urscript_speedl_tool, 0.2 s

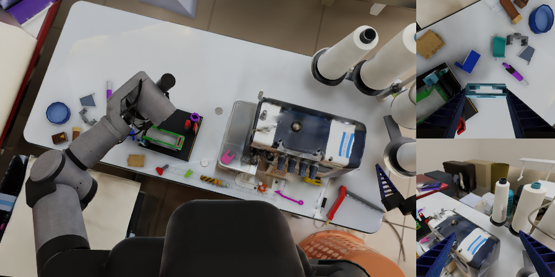R 416 770 98, -36 27 89, 93 -2 38, 103. L -242 1057 263, -41 91 4, -66 -32 68, 64. Camera 1159, 0 98 18, 100 0 0

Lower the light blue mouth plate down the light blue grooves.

speedl(in_tool([0.000, 0.000, 0.000, 0.00, 0.00, 0.00]), a=5) # right
rq_move(0) # right
speedl(in_tool([0.010, -0.022, -0.035, -0.17, 0.17, 0.66]), a=5) # left
rq_move(199) # left
